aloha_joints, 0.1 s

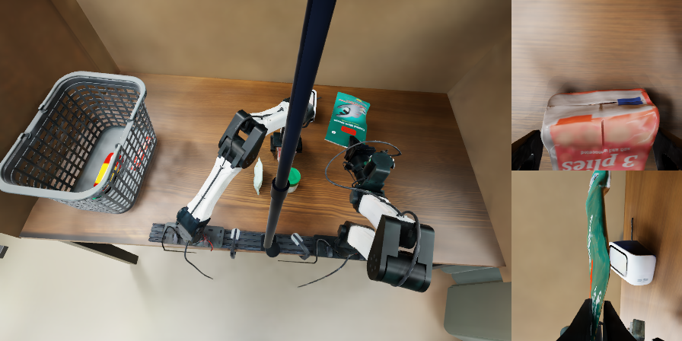R joints -9 60 10 40 -15 91, 331 -260 175, 98 10 -18, -18 4 -98, 9. L joints -39 141 117 -69 -1 -42, 357 -43 18, -3 3 -100, 3 -100 -3, 74. Camera -188 46 881, 47 2 -88, 8 -100 2
[-0.686, 2.456, 2.044, -1.212, -0.009, -0.725, 0.72, -0.166, 1.055, 0.178, 0.697, -0.267, 1.594, 0.09]

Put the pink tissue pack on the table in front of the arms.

[-0.671, 2.383, 2.167, -1.339, -0.005, -0.709, 0.72, -0.166, 1.055, 0.178, 0.697, -0.267, 1.594, 0.00]
